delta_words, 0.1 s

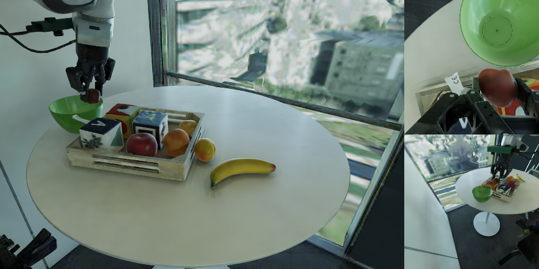R -293 256 650, -25 96 13, 42 -1 91, 47. Camera 398, 2 50 87, 100 -3 0

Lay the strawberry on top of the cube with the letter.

R right 35 down 7 near 58 tipleft 1 close 41
